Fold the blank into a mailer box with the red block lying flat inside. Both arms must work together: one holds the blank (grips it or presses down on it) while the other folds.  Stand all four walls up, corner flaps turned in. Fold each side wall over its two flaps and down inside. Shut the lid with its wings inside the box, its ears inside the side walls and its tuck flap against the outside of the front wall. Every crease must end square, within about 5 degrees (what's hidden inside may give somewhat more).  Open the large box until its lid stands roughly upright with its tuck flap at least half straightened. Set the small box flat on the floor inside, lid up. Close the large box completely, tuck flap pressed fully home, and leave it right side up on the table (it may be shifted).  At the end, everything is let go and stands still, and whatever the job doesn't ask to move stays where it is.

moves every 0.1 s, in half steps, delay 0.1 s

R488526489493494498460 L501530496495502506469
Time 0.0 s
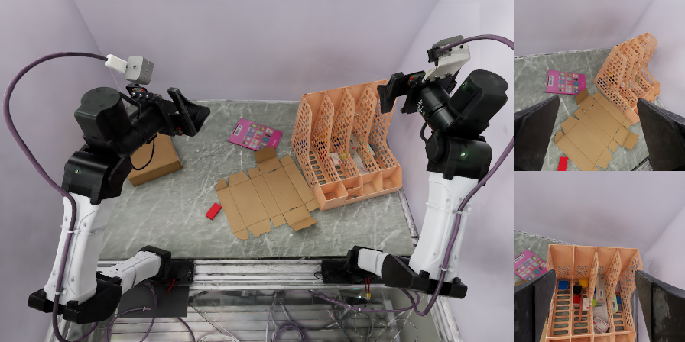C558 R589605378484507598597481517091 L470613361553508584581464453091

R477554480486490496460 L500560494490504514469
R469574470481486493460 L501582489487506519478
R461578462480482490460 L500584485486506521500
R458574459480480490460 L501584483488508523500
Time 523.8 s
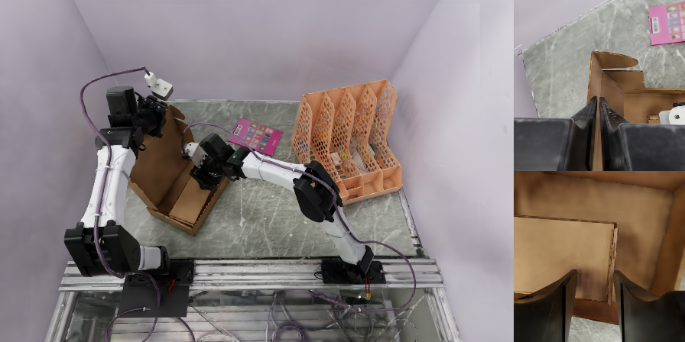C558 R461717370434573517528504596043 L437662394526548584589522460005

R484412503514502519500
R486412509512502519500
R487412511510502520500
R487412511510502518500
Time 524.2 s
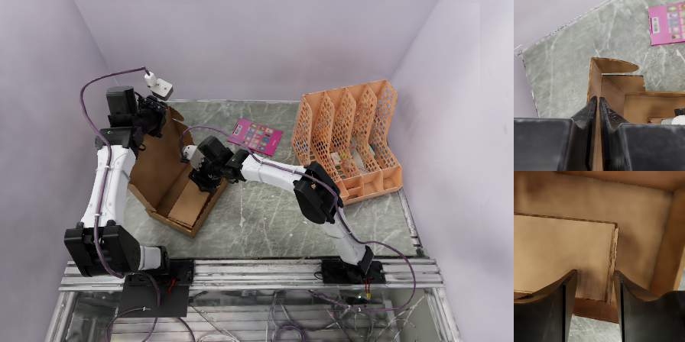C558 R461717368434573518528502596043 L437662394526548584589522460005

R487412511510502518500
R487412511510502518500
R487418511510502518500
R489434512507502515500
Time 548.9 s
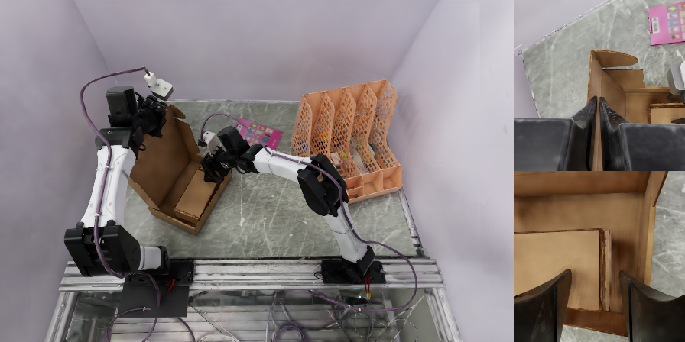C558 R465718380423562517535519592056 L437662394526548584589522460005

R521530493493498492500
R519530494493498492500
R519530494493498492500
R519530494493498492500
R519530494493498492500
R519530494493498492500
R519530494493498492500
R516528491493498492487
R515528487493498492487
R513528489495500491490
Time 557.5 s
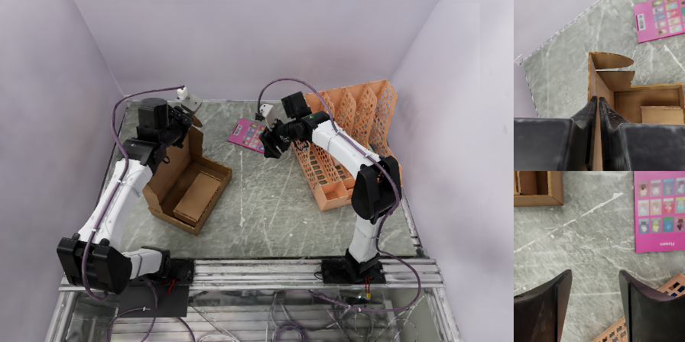C558 R519696392439575527543502590055 L454665387524547585583536457005

R517486482 L549518476523488539500
R515484481 L543522478526486542500
R515484481 L540524481528486543500
R514486483 L536526480528486543500
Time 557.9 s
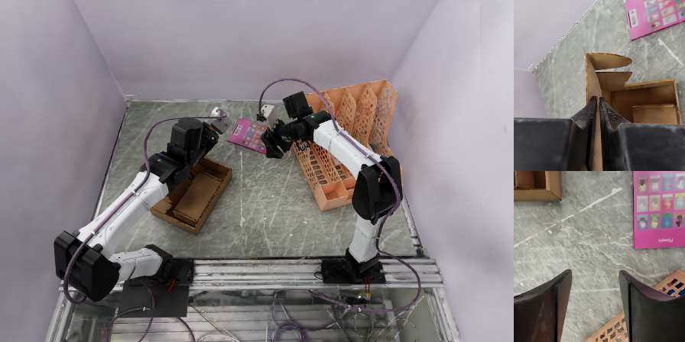C558 R520695391440575527543501590055 L467671381519545588573554457005

R511492488 L533526483528484542500
R505502494 L528530489527484540500
R501510497 L527536492527484540500
R500510500 L524540490527484538500
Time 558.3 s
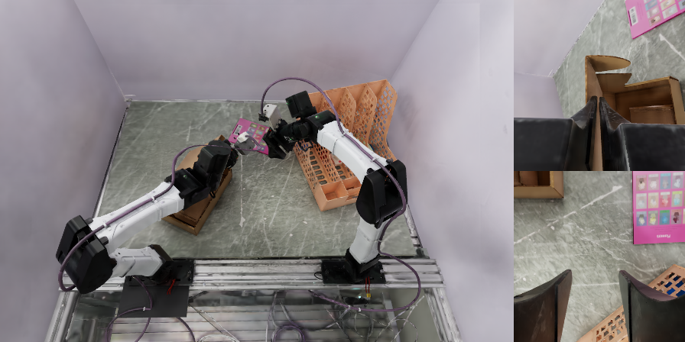C558 R522692389440575528542500591055 L476676377512538592562569463005

R501508502 L524536488526486536500
R499508503 L520532490525486532500
R499506503 L514528491524486528500
R498506501 L503518497519488521500
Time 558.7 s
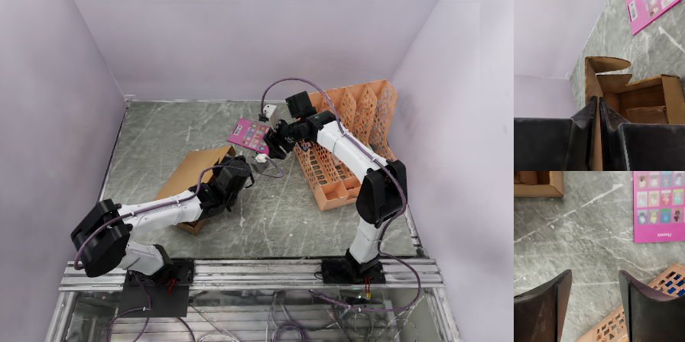C558 R522693389441576528543500590055 L483685374505531595545584470005

R499506503 L499514496518488517500
R498506501 L497510497516490516500
R498506501 L500512494513490515500
R498506501 L500516494511492513500
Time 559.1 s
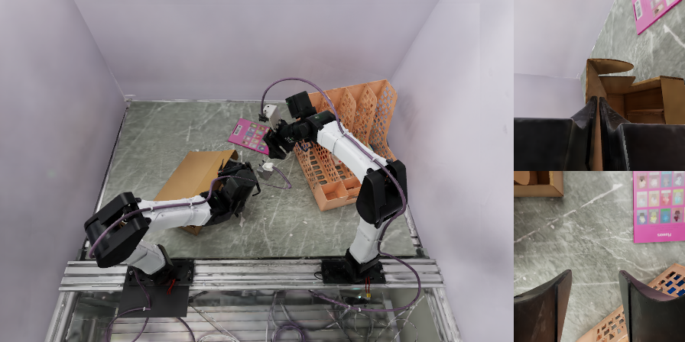C558 R522693389441576528543500590055 L485688374501525597539589477005

R499506503 L496516495509492514500
R499506503 L494516494508492512500
R499506503 L494516494508492512500
L496518493506494513500
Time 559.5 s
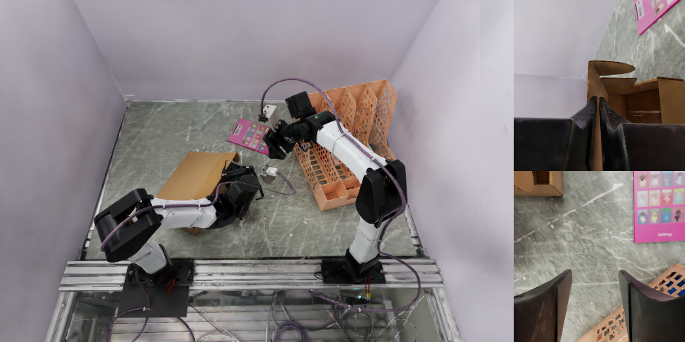C558 R522693389441576528543500590055 L487690374500521598534592480005

L494514494506494511500
L492510494503494510500
L490506495502494506500
L488506495502494506500
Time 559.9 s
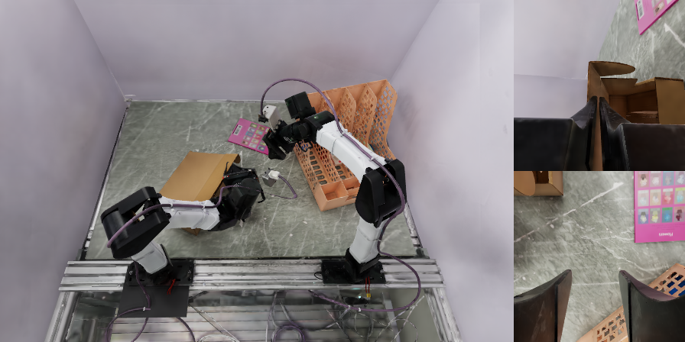C558 R522694389441576527543500590055 L488692373499519598531593483005

L488506495502494506500
L488506495502494506500
L491508497501494504500
L493506498
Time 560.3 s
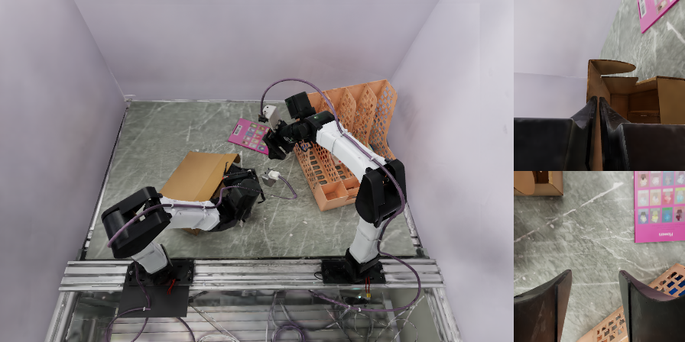C558 R522694389441576527543500590055 L487692373497518598530594484005

L496504499
hold
hold
hold
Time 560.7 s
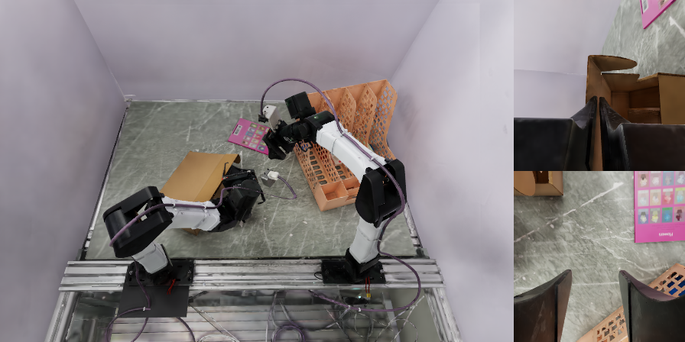C558 R522694389441576527543500590055 L486693373495517598530594485005

hold
L508514498502502506500
L513528494504502511500
L518544492508502518500
L520550491509500522500
L513526496511498513500
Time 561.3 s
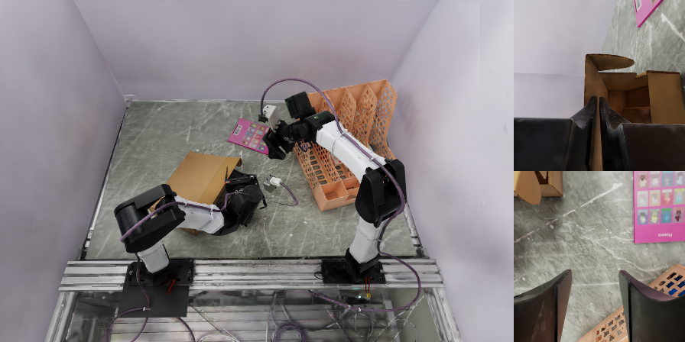C558 R522694390441576528543500590055 L488699372495516599522596485005

L512514498511498507500
L508504499511498503500
L508508499511498503500
L508514498508500506500
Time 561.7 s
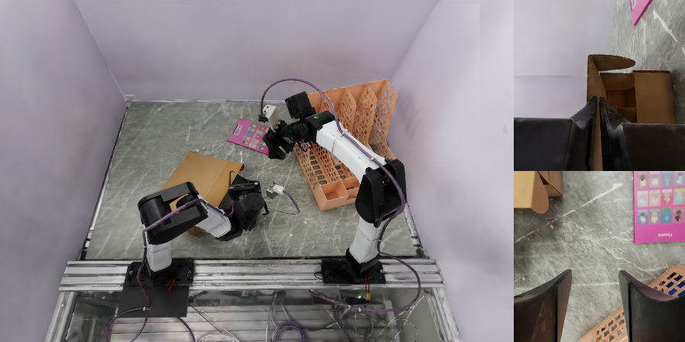C558 R522694390441576528543500590055 L490704371494512599515598489005

L506512498508500506500
L506506498508500504500
L506504500505500503500
L506506500505500503500
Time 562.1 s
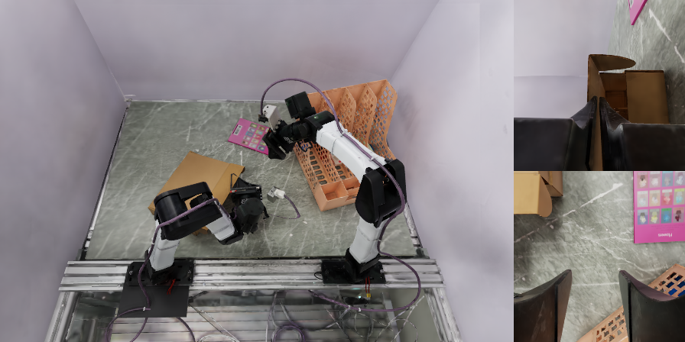C558 R522694390441576528543500590055 L491707371494509599510599491005

L506508500506500505500
L506510500506500505500
L506506500
L505496503
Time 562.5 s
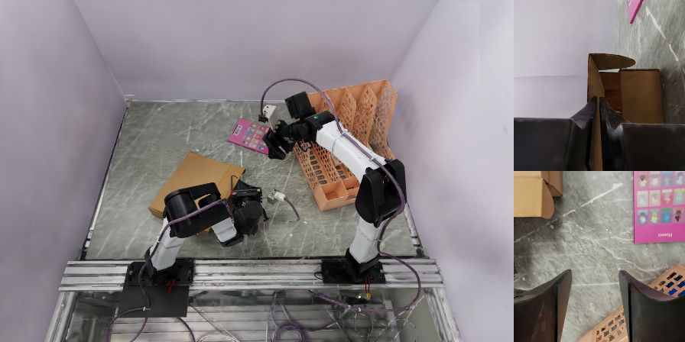C558 R522694390441576528543500590055 L491710370493507599507600493005

L505490503
L505492503
L505494503
L505496503
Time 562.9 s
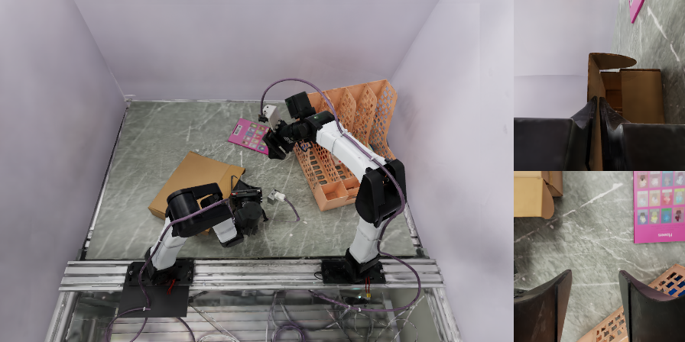C558 R522694390441576528543500590055 L491709370493506600507600494005

L505496503
L505496503
L505498503
L505498503
L505498503
L505498503
L505498503
L505498503
L504498501
L503498501
hold
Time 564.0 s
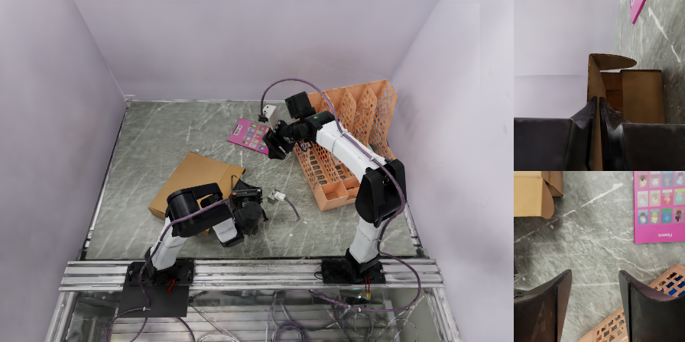C558 R522694389441576528543500590055 L491709370493506600507600495005

hold
hold
L502500499500500500540
L500500500500500500540
L500500500500500500540
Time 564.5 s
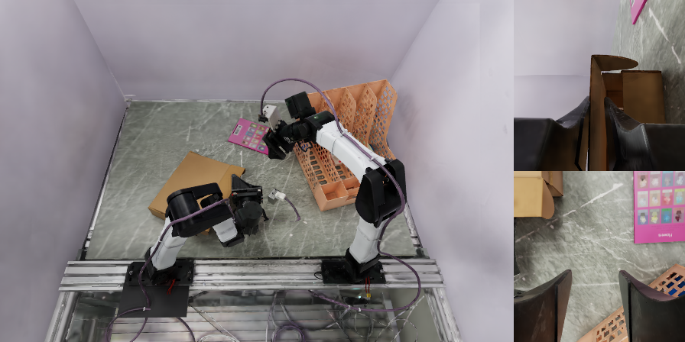C558 R522694389441576528543500590055 L491709370493506600508600495030

L500500500498500501526
L500500500499500503522
L500502500499500503510
hold
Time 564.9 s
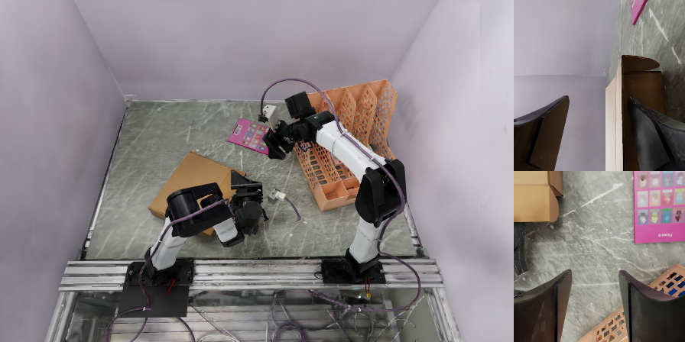C558 R522694389441576528543500590055 L491709370493506600508600495069

hold
hold
hold
hold
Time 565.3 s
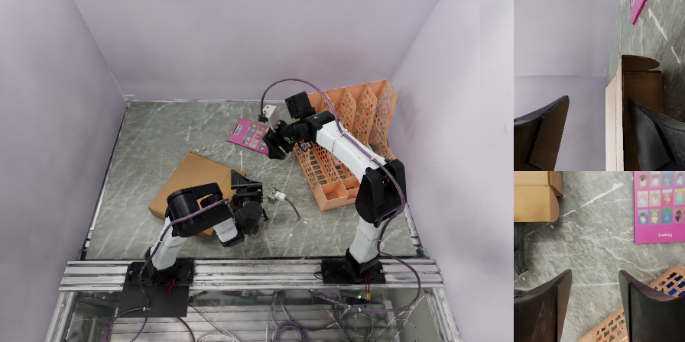C558 R522694389441576528543500590055 L491709370493506600507600494069

hold
hold
L507500496
L515502493
L525502488
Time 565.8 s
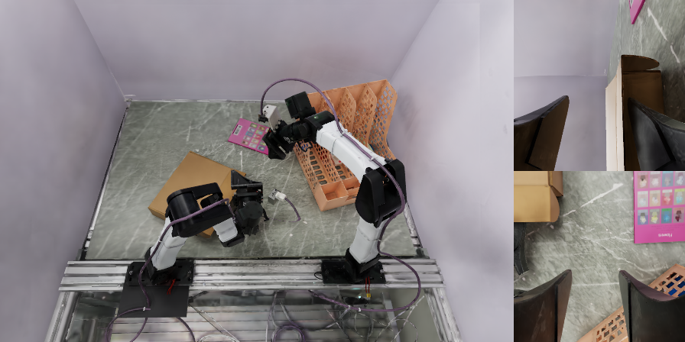C558 R522694389441576528543500590055 L491709370493506600506600494069

L534506483
L538510480
L537512478
L526500475
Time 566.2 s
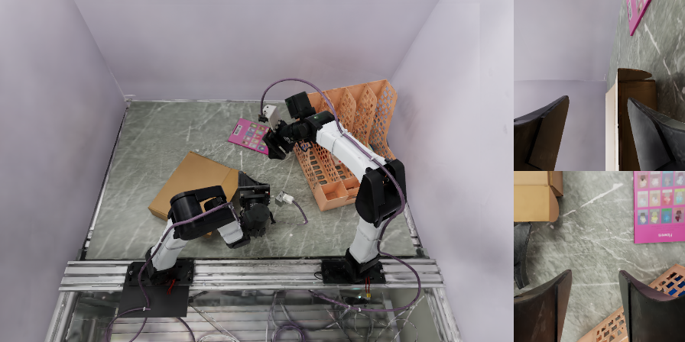C558 R522694389441576528543500590055 L498708369496505600508600495069

L516486472499494503500
L504454472499494503500
L497422471500494500500
L493422479500494494500
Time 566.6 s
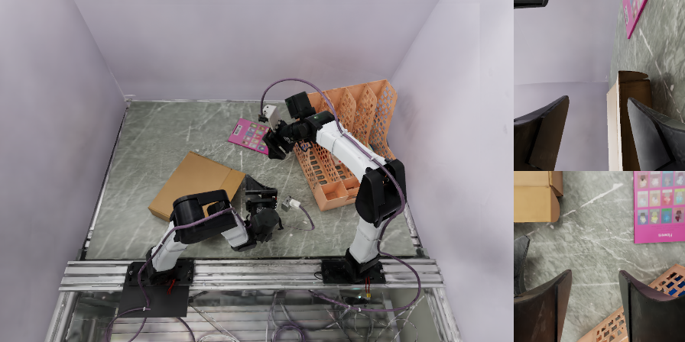C558 R522694389441576528543500590055 L503706364496507600504600494069

L492446488502494493500
L490486495499494498500
L489510497497494505500
L489510497499494504500
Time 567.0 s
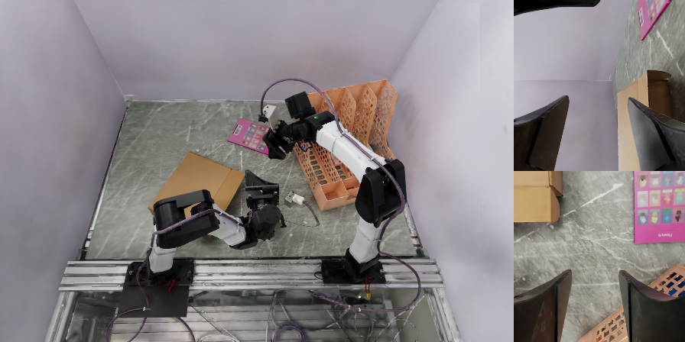C558 R522694389441576528543500590055 L504697363496506600508600495069

L491508497
L493506498
L495506497
L497506499
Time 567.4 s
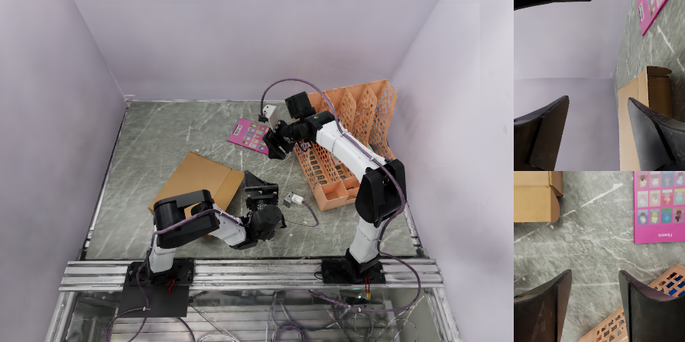C558 R522694389441576528543500590055 L503697363494506600507600495069

hold
hold
hold
hold
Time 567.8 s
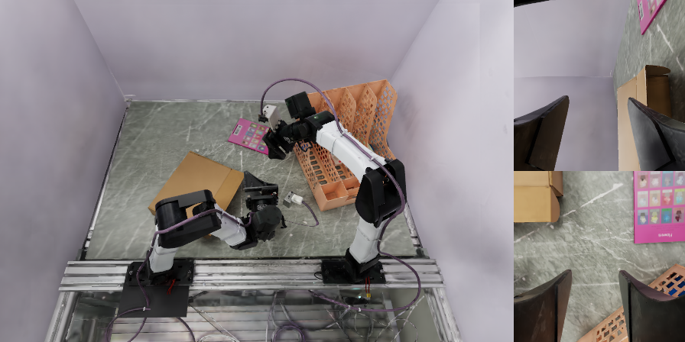C558 R522694389441576528543500590055 L502698363493506600508600495069

hold
hold
hold
L498488501492498494460
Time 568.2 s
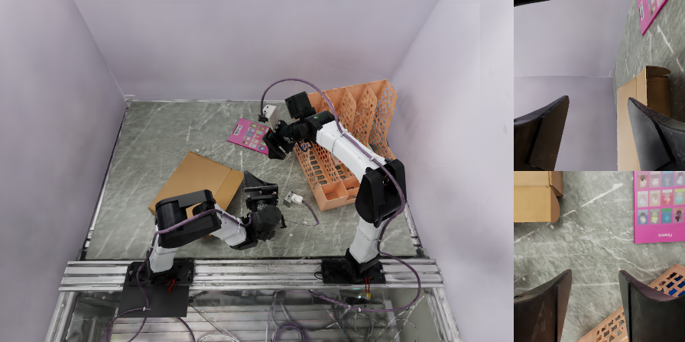C558 R522694389441576528543500590055 L503697363493505600508600495069

L496476501484494484460
L494460502480490475460
L492442502478486463468
L487448500476486464473
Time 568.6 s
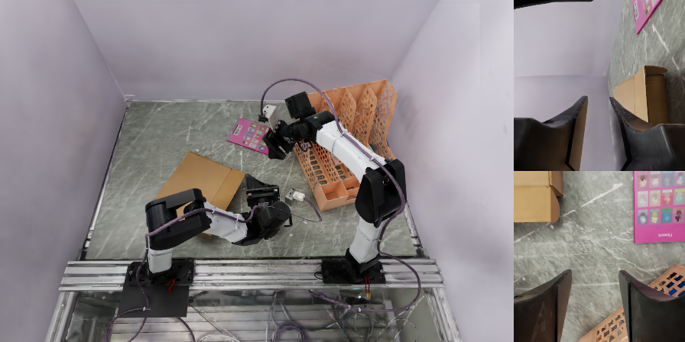C558 R522694389441576528543500590055 L504695363492511599515598490018

L479466498469484470490
L456484499466484471500
L431490501464482467500
L414496500464480465500
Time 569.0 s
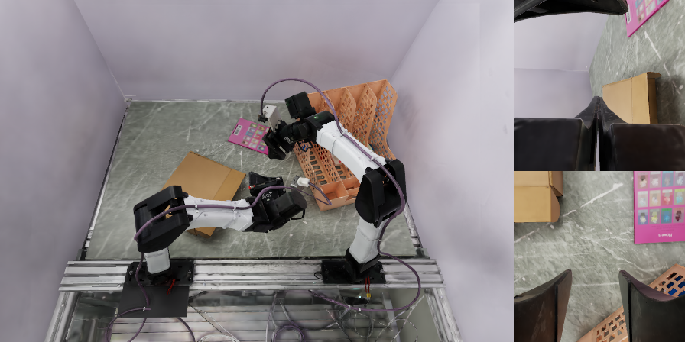C558 R522694389441576528543500590055 L505689363490524596531593480000

L412494501467480462500
L424488499468480460500
L430488499470480457500
L433486500470480457500
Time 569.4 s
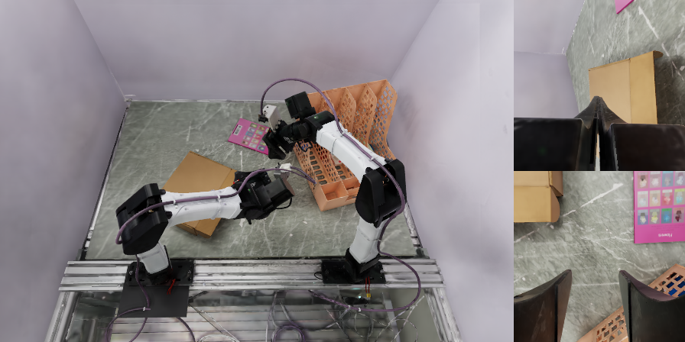C558 R522694389441576528543500590055 L494690364485541590546583470000

L435484500470482457500
L432492498469482455500
L432500496469482455500
L431508493468482453500
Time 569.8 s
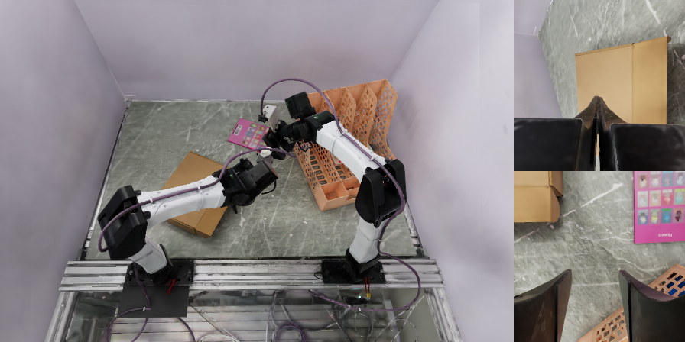C558 R522694389441576528543500590055 L484690365486555582563569465000

L427518489467484456500
L428530485466484458500
L429536482464486459500
L434536483464486459500
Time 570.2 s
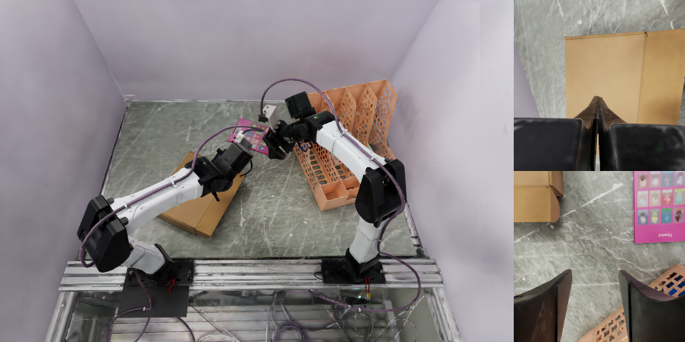C558 R522694389441576528543500590055 L473691367491568573580549464000

L435534481465488456500
L443538480468490458500
L450544480471492461500
L457550482471496463500
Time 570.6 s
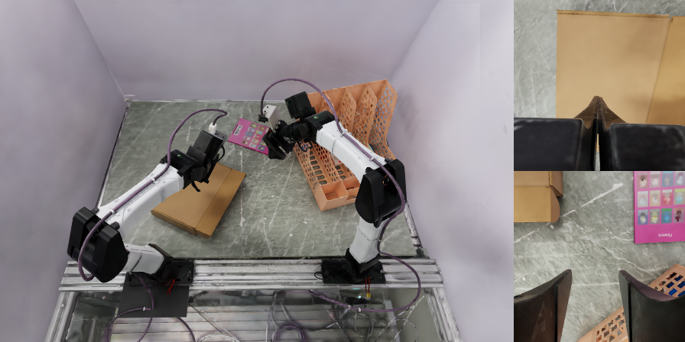C558 R522694389441576528543500590055 L462695367496578563590531468000

L460552487474498464500
R479504479501500502500 L464546492478498465500
R456510459502500506500 L468542498481498466500
R458510461502502506500 L483530499487502473500
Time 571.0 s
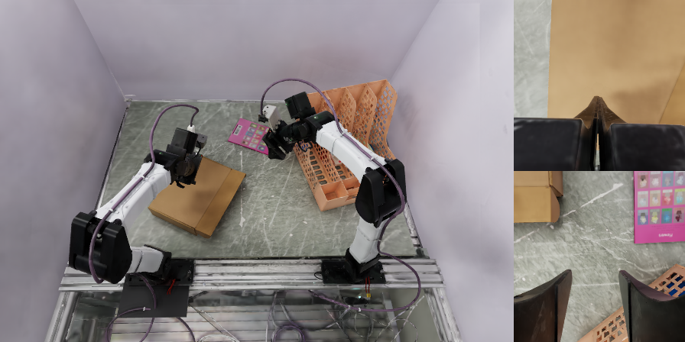C558 R521695389441576527542501591055 L452704366505586550596511473000

R448500454507502508500 L497532499491504480500
R444484463514506512500 L510534497496508487500
R456482474514508510500 L511526496499506490500
R449482470514508512500 L508528499500504494500
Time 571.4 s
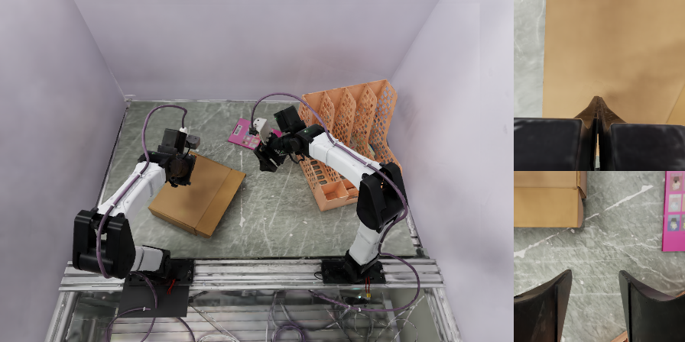C558 R513700379439575524540504592055 L450709366511588546596502473000

R443486472514508512500 L504530501502502493500
R457492478511508509500 L503526501
R449490470512508511500 L502522499
R446488469512510513500 L503512503
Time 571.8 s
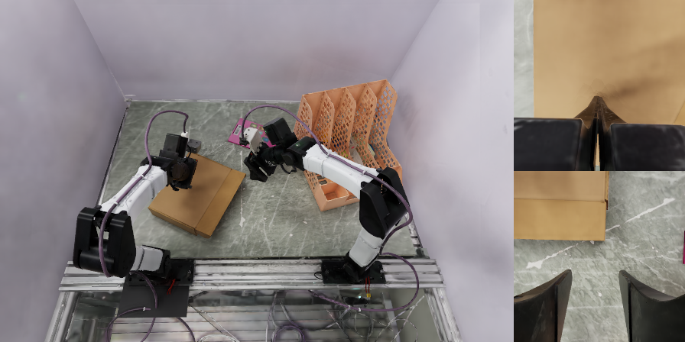C558 R505701372436573525539503592055 L450713365512588546596501473000

R457488476512510511500 L501508502
R450490474512508513500 L500512500
R447494479514510517500 L501514496
R444500476514510517500 L499518496
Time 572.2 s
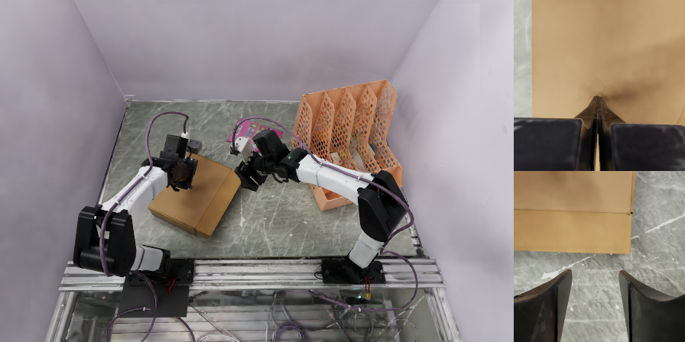C558 R498704366434570526539502592055 L451714366513587547596501473000

R443500474514510517500 L499516496
R446490483514510517500 L499516496
R465484501513510515500 L498516494
R472488505511510513500 L498516494
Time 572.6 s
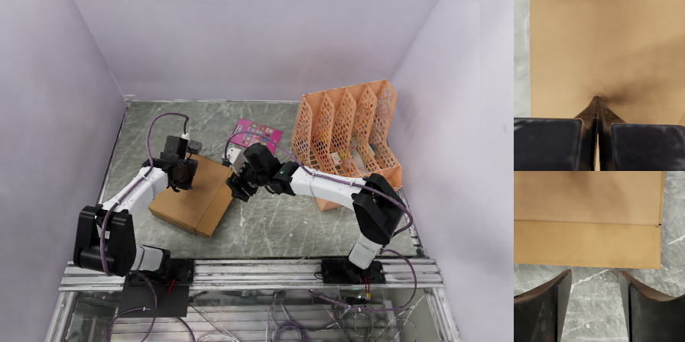C558 R490707359431567528539502592055 L451715366513587547596501473000

R477494505509510510500 L498518494
R477498499509508508500 L498518494
R478500497506506506500 L498520494
R480504498506508506500 L498520494
